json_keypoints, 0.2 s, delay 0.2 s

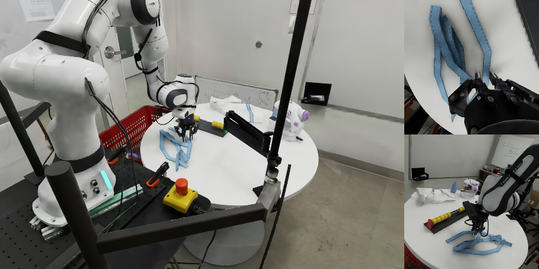R 549 39 12, -1 0 -100, 80 -59 -1, 31. Camera -259 -560 687, 71 45 -54, 53 -85 0
{"arm": {"points": [550.0, 38.9, 132.3, 528.6, 54.1, 12.4, 569.8, 23.7, 12.1]}}

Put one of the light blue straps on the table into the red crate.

{"arm": {"points": [550.1, 40.0, 135.5, 541.2, 45.8, 15.5, 557.3, 33.9, 15.4]}}
